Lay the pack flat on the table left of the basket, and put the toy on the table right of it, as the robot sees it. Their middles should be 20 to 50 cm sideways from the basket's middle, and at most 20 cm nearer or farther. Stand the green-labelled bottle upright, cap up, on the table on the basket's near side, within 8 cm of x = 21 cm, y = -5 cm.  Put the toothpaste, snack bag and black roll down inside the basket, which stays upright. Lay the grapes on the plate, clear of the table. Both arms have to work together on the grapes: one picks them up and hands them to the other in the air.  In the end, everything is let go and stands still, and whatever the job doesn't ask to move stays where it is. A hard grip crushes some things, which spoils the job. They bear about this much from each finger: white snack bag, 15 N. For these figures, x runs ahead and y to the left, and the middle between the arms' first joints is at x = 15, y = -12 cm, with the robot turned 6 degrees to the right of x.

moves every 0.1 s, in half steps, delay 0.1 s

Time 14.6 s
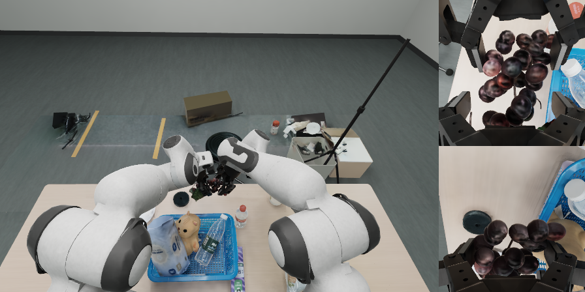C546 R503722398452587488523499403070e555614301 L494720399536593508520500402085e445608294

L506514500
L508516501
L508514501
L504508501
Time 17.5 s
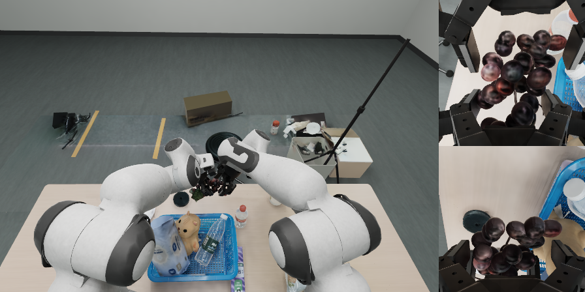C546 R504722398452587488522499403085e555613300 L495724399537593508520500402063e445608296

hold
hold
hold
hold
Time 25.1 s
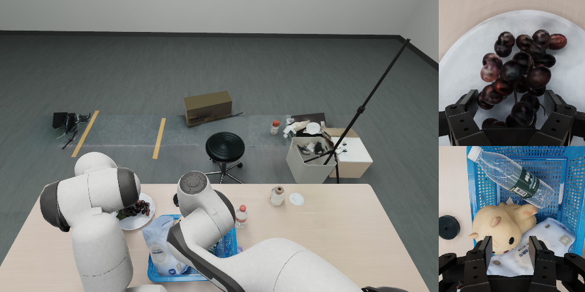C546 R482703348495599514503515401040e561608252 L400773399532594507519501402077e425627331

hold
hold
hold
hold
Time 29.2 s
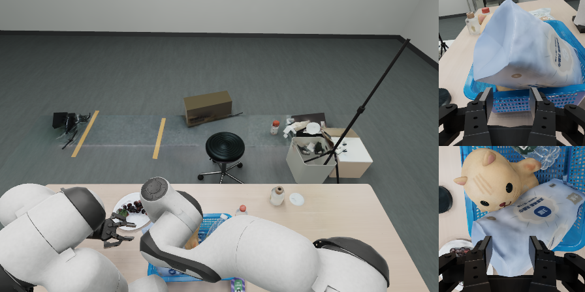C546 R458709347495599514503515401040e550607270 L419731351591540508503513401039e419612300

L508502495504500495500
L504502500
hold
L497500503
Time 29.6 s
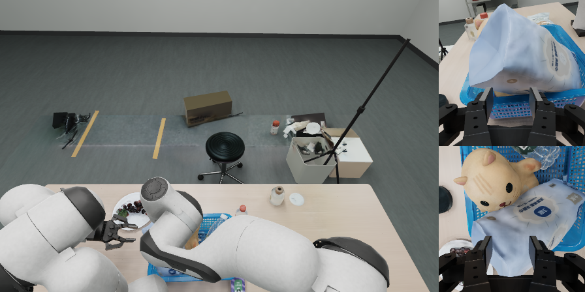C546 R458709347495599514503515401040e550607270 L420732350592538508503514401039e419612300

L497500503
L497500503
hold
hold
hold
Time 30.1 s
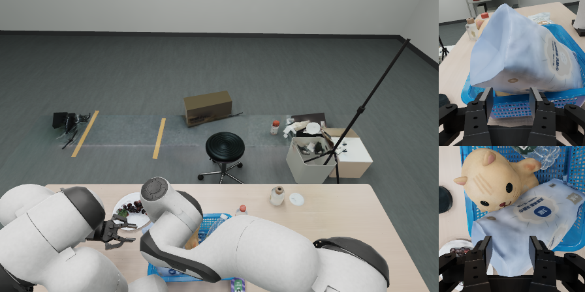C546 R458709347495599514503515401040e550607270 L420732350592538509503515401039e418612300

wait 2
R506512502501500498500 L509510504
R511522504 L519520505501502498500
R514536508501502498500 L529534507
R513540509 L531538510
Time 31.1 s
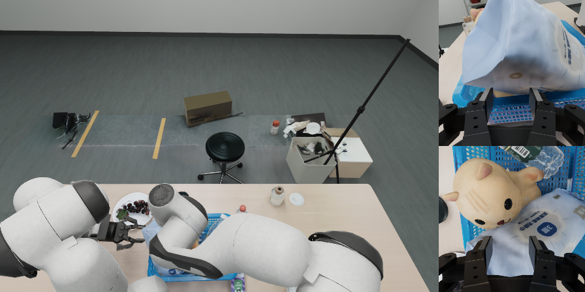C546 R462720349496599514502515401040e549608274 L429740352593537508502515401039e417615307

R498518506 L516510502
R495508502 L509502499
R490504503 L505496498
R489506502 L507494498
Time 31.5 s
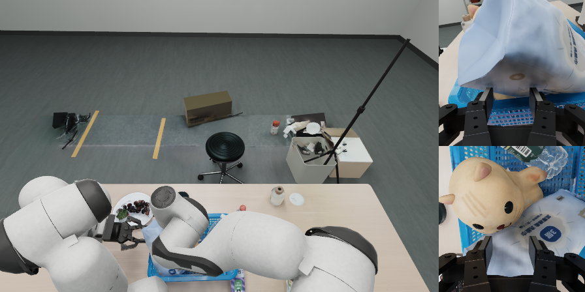C546 R462723349496599515502515401040e548608276 L431741353593537508502515401039e418615308

R489508502 L511494498
R489506502 L511494498
R489506502 L511494498
R487508501 L513492499
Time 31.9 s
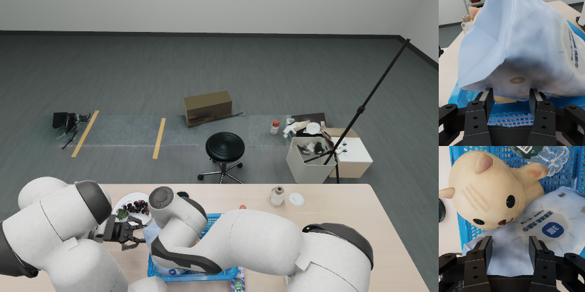C546 R460724350496599515502515401040e548608278 L432740352593537508502515401039e419614307

R489506502 L511494498
R491504501 L511494500
R489498500 L509488499
R487494501 L504484500
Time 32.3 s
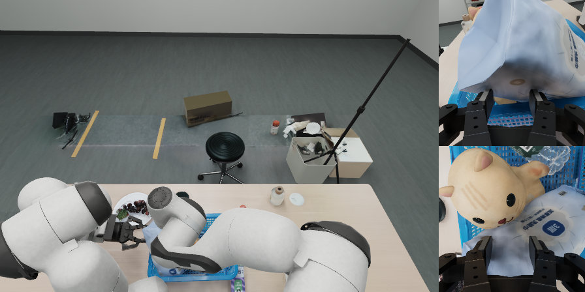C546 R460724350497599515502515401040e547608279 L433740352592538508503515401039e419613305

R482486502 L502476501
R480484501 L500474500
R473470503 L493460502
R469460503 L488450504
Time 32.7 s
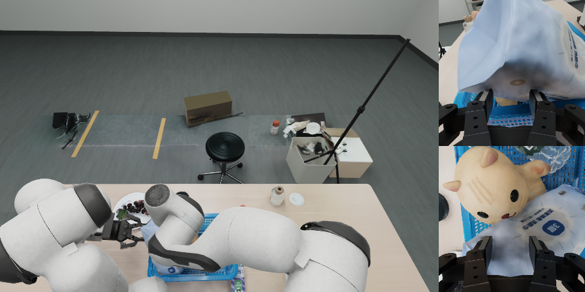C546 R458721351497599515502515401040e547608279 L431737353592538509503515401039e420612303

R459442506 L478430507
R457434505 L474422507
R455430506 L471418508
R454432508 L471422508
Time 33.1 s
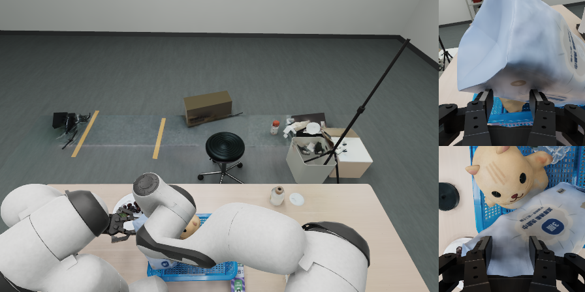C546 R451706353497599516502516401040e547609279 L424723355592538509503516401039e422610296

R456436509 L471424508
R456436509 L473424509
R471464504 L488452504
R485494501 L503482499
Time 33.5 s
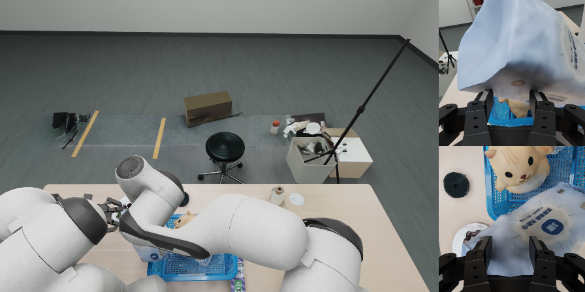C546 R444693355496599515502515401040e546609281 L417710357592538508503516401039e424609291

R494514498 L512502496
R491506501 L509496499
R489500500 L508490501
R489502500 L509492499
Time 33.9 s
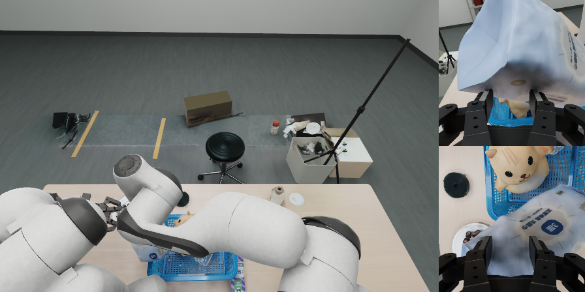C546 R445694355497599515502515401040e545609282 L417711357592538508503515401039e424609291

R490502498 L509494499
R490502498 L509494499
R490502498 L509494499
R490502498 L509494499
R490502498 L509494499
R490502498 L509494499
R490502498 L509494499
R473502498494500504500 L490490494493502502500
R456502498488500508500 L470488488485500505500
R435504496478500513500 L446482484479500509500
R431504497475498514500 L441482481477500508500
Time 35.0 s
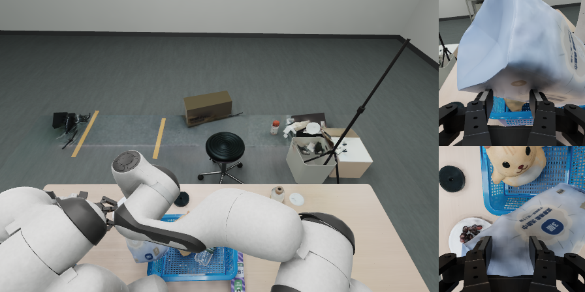C546 R439694354493599507501507400040e543611287 L411709355590543506503507400039e423609291

R429508496473498515500 L440486483475500510500
R429512496475498516500 L442492484474500511500
R431524495473498515500 L444502483474500511500
R433532496473498515500 L446510484472500511500
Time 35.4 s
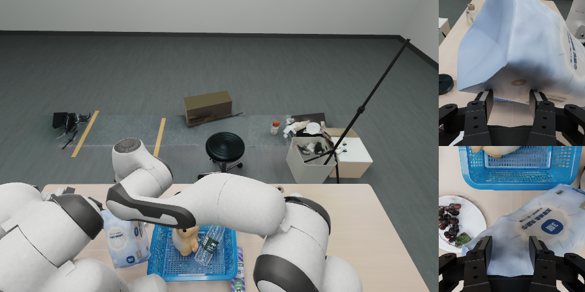C546 R427697354482598489503489401040e539617299 L397709352585552498504489401039e420610294

R438542495473498515500 L452520486473500509500
R441548497475498516500 L456528487474500511500
R444552496475498514500 L460530487476498512500
R446552496477500515500 L462532487476498512500
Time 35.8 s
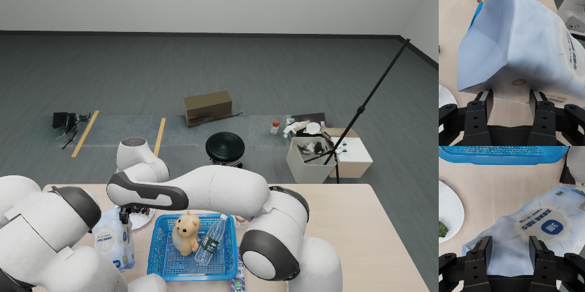C546 R417707353474592470506471405040e534625310 L386715349580559488507471405039e416613301

R445552494477500515500 L461532489477500510500
R445552494476500517500 L461534491475500510500
R444552496475500516500 L461534491475498510500
R444552496475498514500 L461532491476498512500
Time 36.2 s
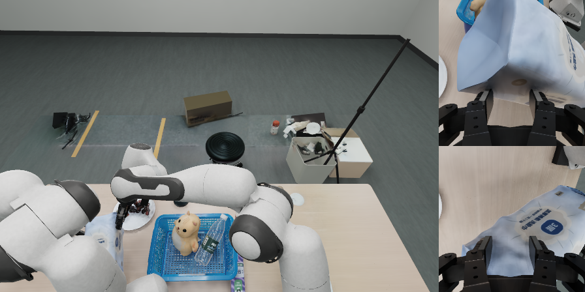C546 R408718352465582455510455411040e529636320 L377722347575563478511455411039e412617308

R445552494475498514500 L463532490479500511500
R445552492478500513500 L463534490479500511500
R451556494480500512500 L468540494480498507500
R453558495483500511500 L470544495482500508500
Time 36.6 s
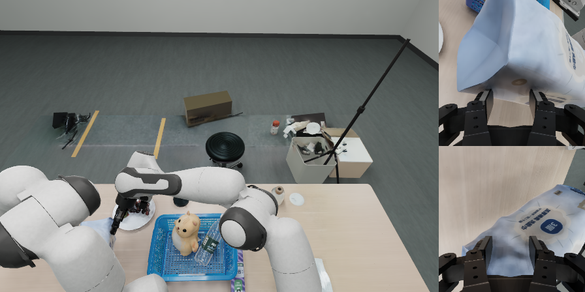C546 R399730351459570442516443419040e524651328 L368730345569565469517443419039e408622315

R456558496486500508500 L475548497487500506500
R461558496492500505500 L480550497492500503500
R467558496 L486556497
R471560497 L490560498
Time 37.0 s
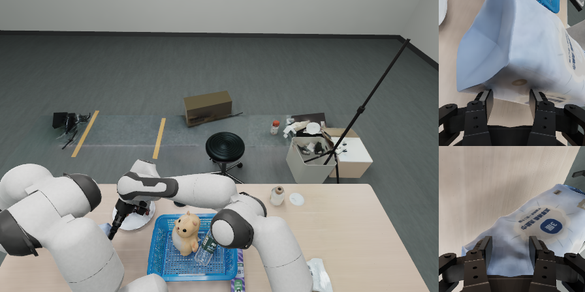C546 R394742351457565437519438424040e519664331 L362741344567565464519439423039e403628321

R475562499 L491560501
R475562499 L491560501
R477554498 L493552502
R479548498 L497544503
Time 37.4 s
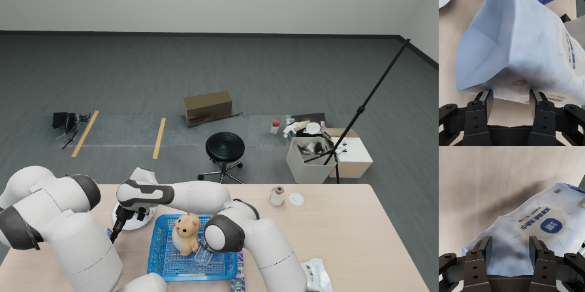C546 R391754351457565437519438424040e515672331 L359754344567565464519439423039e399635326

R484536498 L501532503
R486530497 L504526501
R490528494 L504526500
R490530494 L506528500
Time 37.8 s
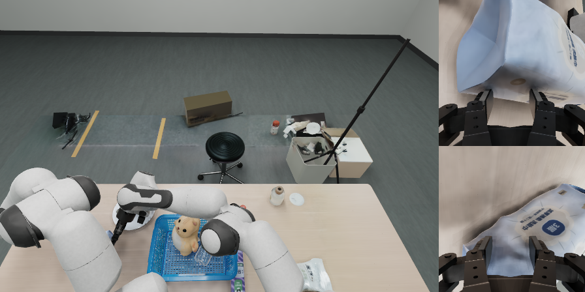C546 R390760351457565437518438424040e512678331 L359760344567565464519439423039e397639328

R489520496 L506518502
R489508496 L506506500
R500504496 L499500497
R507504498 L493500497
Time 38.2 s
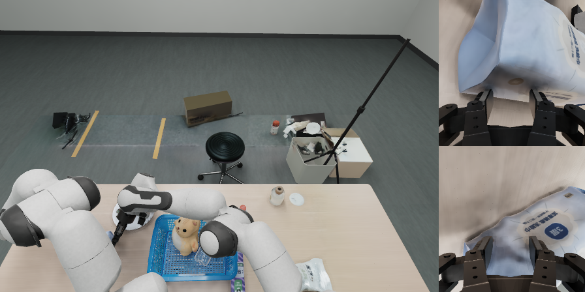C546 R389762351456565437519438423040e512679330 L358762344567565464519439423039e396641329

R510504497 L491500496
R513504499 L486502497
R515506499 L484502496
R517506500 L481502495
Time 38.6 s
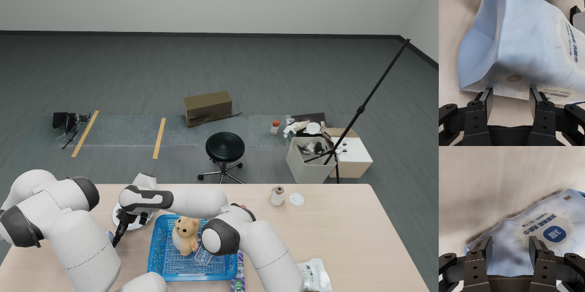C546 R392762352456565438518439423040e514677331 L357761344568565465518439423039e395641329

R517506500 L481502493
R511506500 L486502492
R505506498 L491502495
R501506496 L495502496
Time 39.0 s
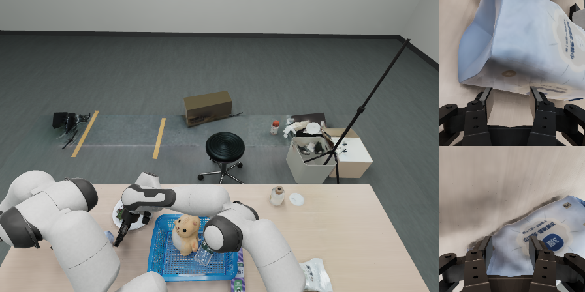C546 R394762352456565438519439423040e515676332 L355761343568565465518439423039e394642329

R501506496 L495502496
R501506496 L495502496
R501504496 L495502496
R501504498 L496502499
L496502499
hold
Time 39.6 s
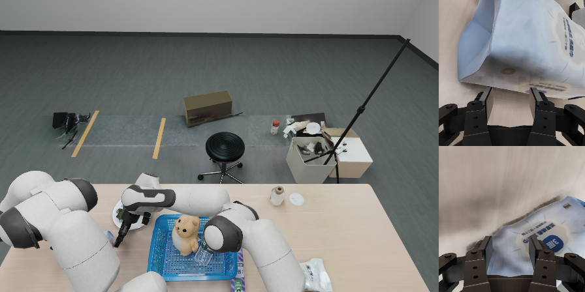C546 R394763352456565438518438423040e515675332 L354762343568565465518439423039e394642328

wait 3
R504468501 L497468501
R506438500 L494434500
R520406499501498498540 L498396506498496506540
R530402499503496499540 L503388510498492510540
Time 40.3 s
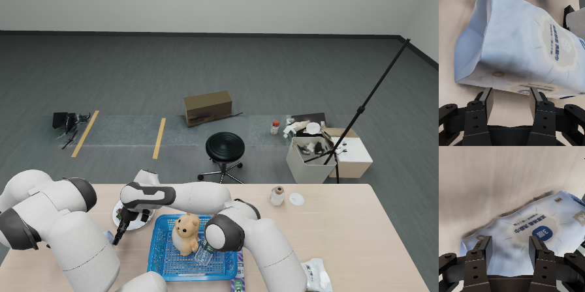C546 R394754352457565438518439423042e517670332 L353753343567565465519439423041e395638326

R542426501508494497540 L524420522497488520540
R546446503510492495532 L535452531496484528534
R551462500515490495522 L544478536498482533526
R552464503515490495513 L545482534498480533518
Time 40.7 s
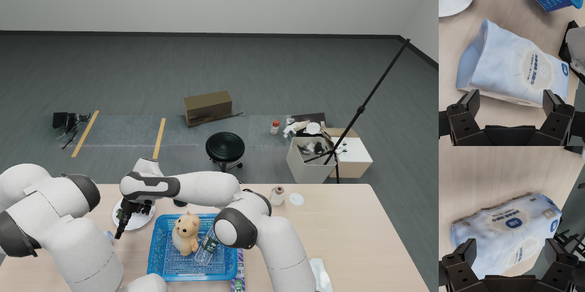C546 R403738353462572441521445419081e524653330 L358737350557577470539443428075e407624317

R558462505517490494500 L539482532498480533510
R558462505517488494500 L539484532497480535500
R559464503516488493500 L542484536497480535500
R557466503515488495500 L543484534498480533500
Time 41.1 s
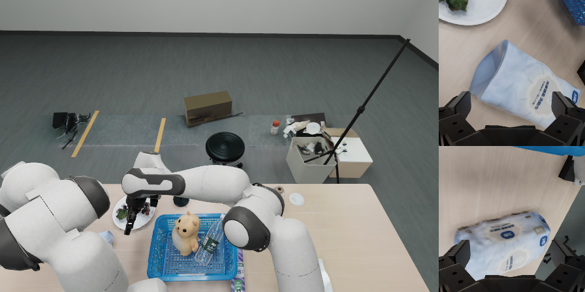C546 R415730355470580448525454415085e529641325 L366733358539589476563455437085e418615308

R558466505517488496500 L539482532498480533500
R558464505517490494500 L536482533498480533500
R557462503517490494500 L540482535498480533500
R556464504516488493500 L540482535498480533500
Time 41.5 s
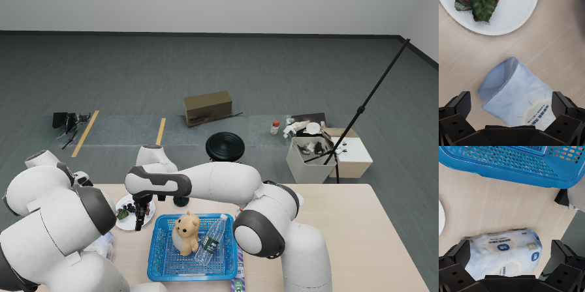C546 R426721357477587457531464412085e535631318 L373729366520596479581472448085e425610299

R558466505516488493500 L538482534495480535500
R558468505517488494500 L538482534495478535500
R562474505517488494500 L536482533498480533500
R567482504517488494500 L536482533498480533500
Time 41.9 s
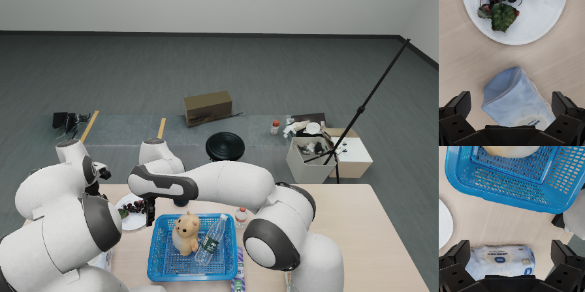C546 R438714358484593467537474411085e540622310 L381725375499598478592492462085e429608294

R568492507517488494500 L522490515498488521500
R568498507517488494500 L507498503500498506500
R566506506517488494500 L495502492
R566508506517490496500 L498500495
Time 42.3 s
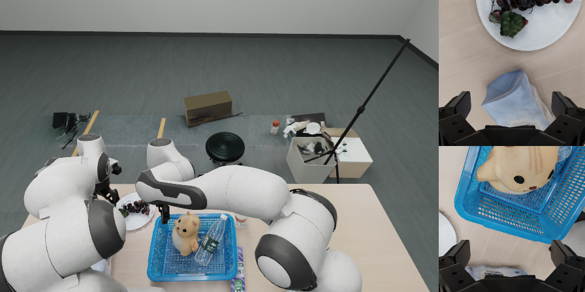C546 R452712360491597477544483412085e545615299 L383724377491597477594501466085e431608293

R567510509517490496500 L506500500
R570510508517488494500 L504500500
R562508507517488496500
R552508505514490497500
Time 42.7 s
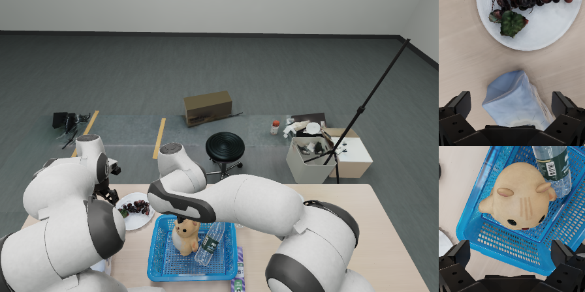C546 R466714362496599489550492414085e548611290 L384724377491597477594501466085e431608293

R542506503510494497500
R522504500505496498500
R518504503505496498500
R520506503505496498500
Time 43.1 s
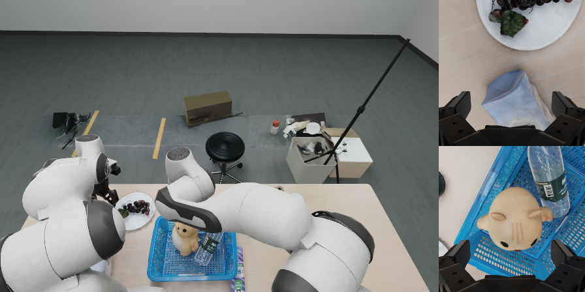C546 R472714363498600494553496415085e549609284 L384724377491597477594501466085e431608293

R525506501505496498500
R519504501504496500500
R515502501504496500500
R515504501504498500500
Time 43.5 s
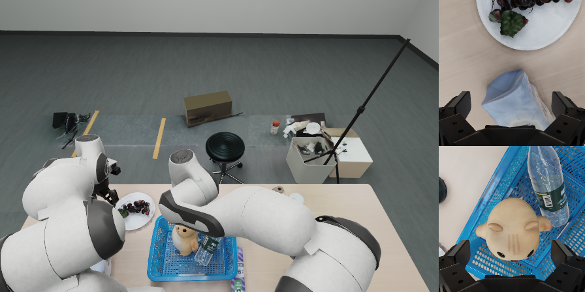C546 R476715363499600497554498416085e550608281 L384724377491597477594501466085e431608293

R517504500505498498500
R515504499
R509502499
hold
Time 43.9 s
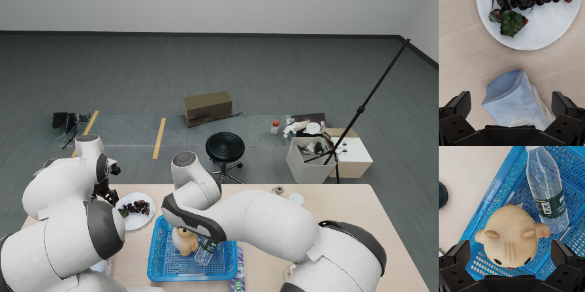C546 R478715364500600500555500416085e550608279 L384724377491597477594501466085e431608293

hold
hold
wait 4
R497516501
R497532501
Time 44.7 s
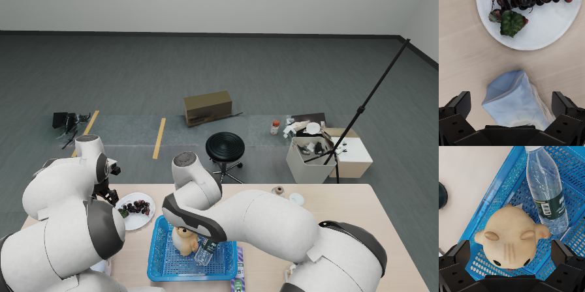C546 R478716363500600500555500417085e550608280 L384724377491597477594501466085e431608293

R497546501
R499548502501504498500
R497538501
R497534501
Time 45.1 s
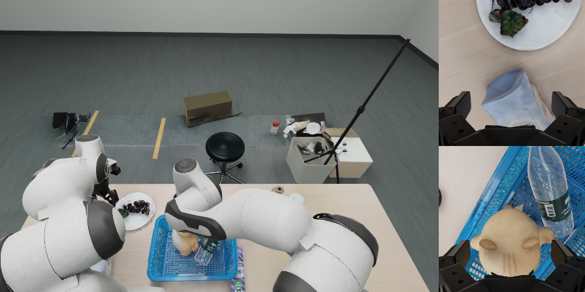C546 R478725363500600499554499416085e550609285 L384724377491597477594501466085e431608293

R499530502
R499534502
R499520502
R499506502
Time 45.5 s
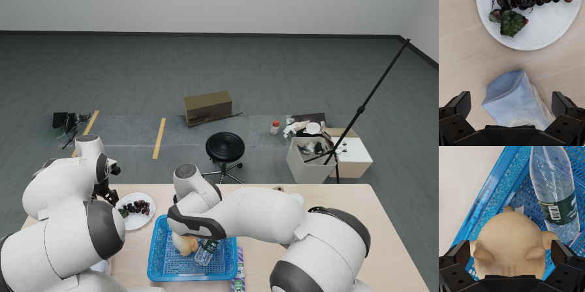C546 R478731363500600499554499416085e549610288 L384724377491597477594501466085e431608293

R501496503502500501460
R502498501500500500460
R503500499500500500460
R500500500500500500460
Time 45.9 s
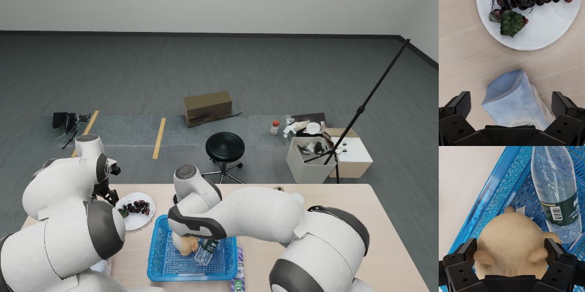C546 R478731364500600500554500416060e549610288 L384724377491597477594501466085e431608293

R498498499500500500470
R500500500500500500478
R500502500500500500478
R500502500500500500478
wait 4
R500488500
R500474500
R500454500
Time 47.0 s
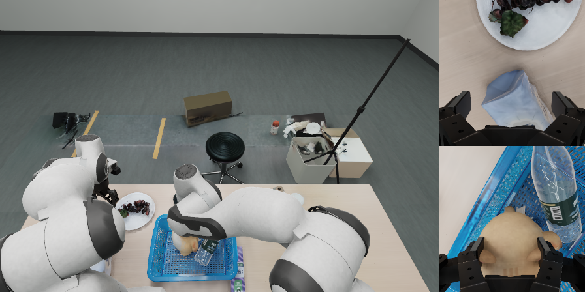C546 R478730364500600500554500416052e549610287 L384724377491597477594501466085e431608293

R500442500
R501422498
R501410498
R502398501
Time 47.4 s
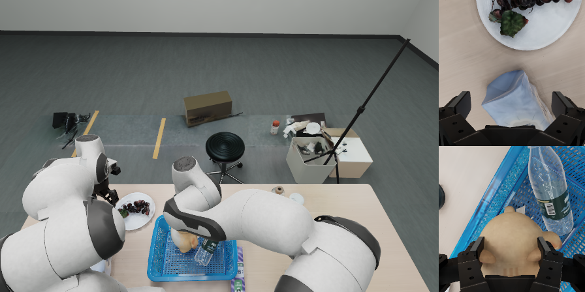C546 R478715364500600500554500416052e550608280 L384724377491597477594501466085e431608293

R500400500
R500404500
R501404498
R501442496
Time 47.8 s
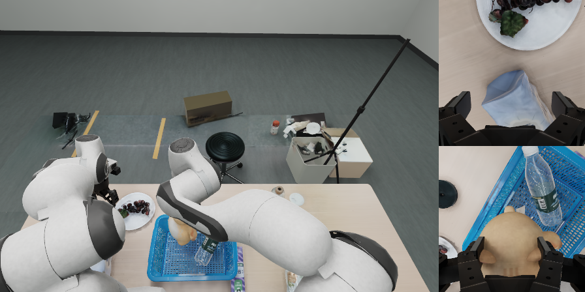C546 R478696364500600500554500416052e551607273 L384724377491597477594501466085e431608293

R501480498
R500508500
hold
R500492500
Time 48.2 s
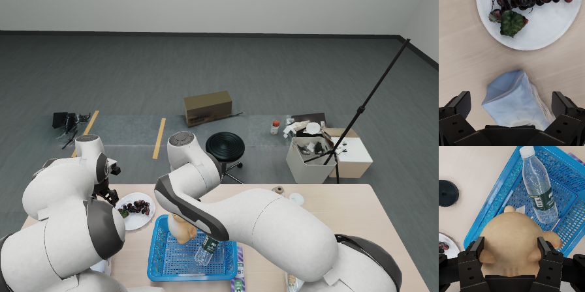C546 R478694364500600499554500416052e552607272 L384724377491597477594501466085e431608293

R500492500
R501496498
hold
hold
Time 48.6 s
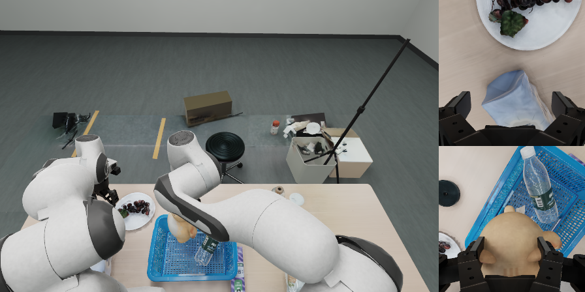C546 R478693364500600500554500416052e552607271 L384724377491597477594501466085e431608293

hold
R512484502
R526468506
R542450508
R547448505
R555462506
